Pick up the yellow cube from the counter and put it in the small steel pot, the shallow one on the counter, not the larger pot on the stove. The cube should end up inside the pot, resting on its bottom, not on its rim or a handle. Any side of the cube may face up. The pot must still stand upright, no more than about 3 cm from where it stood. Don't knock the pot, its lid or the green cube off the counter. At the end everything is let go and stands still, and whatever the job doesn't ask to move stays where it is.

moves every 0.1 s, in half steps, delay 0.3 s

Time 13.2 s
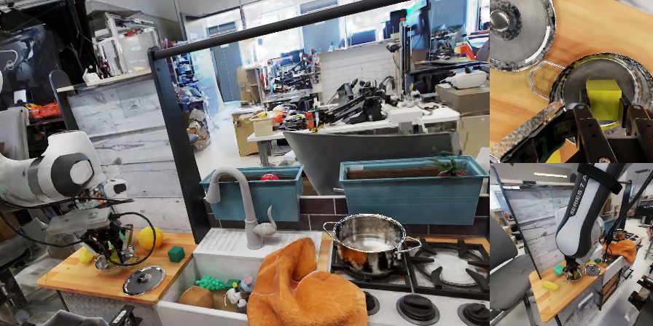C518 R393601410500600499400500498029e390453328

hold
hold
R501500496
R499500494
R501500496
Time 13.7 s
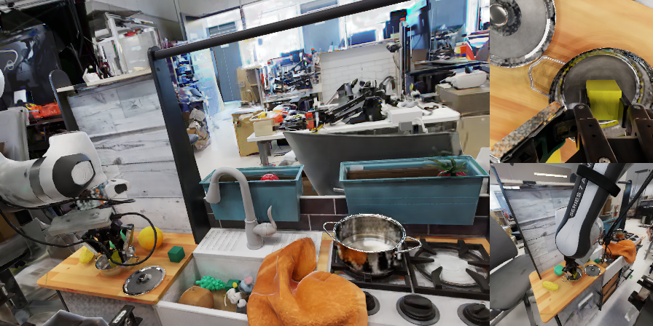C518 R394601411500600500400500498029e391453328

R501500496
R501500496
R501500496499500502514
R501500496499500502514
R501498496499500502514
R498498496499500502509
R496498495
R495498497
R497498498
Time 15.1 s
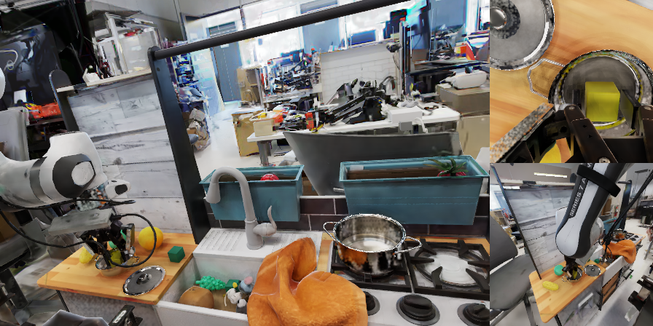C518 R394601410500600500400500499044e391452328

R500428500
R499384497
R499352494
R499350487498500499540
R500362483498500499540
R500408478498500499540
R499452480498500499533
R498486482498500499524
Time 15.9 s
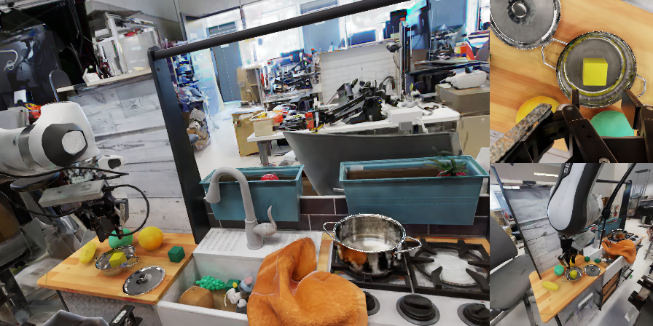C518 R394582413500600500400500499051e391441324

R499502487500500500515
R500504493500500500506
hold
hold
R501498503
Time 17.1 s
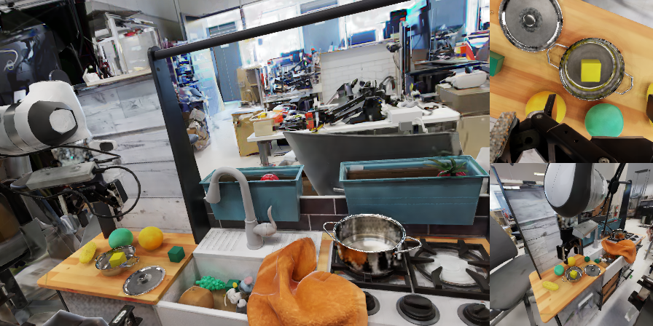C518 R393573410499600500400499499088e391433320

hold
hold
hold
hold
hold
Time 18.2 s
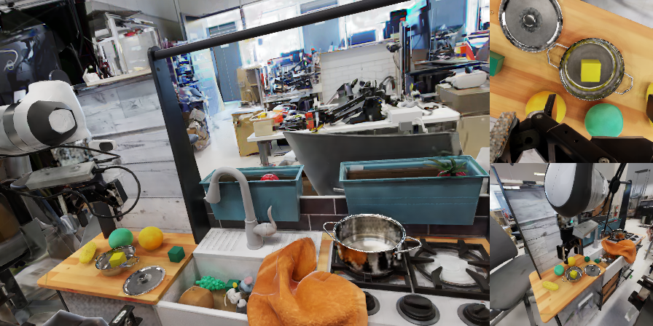C518 R393573410499600500400499499088e391433320

done
